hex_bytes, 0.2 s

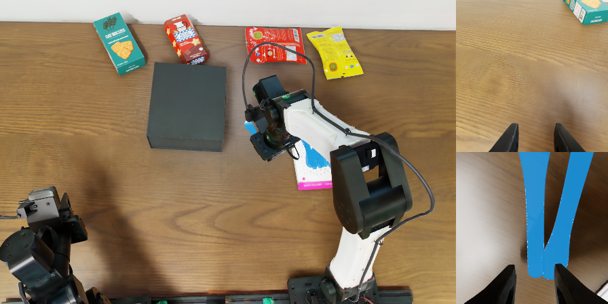R 166 900 333, 0 100 1, 85 0 52, 28. L -287 783 173, -20 46 86, 97 -1 23, 25. Camera 924, 6 94 34, 100 -7 0

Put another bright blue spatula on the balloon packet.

80D80180480581E800AFA800800800800800800B82
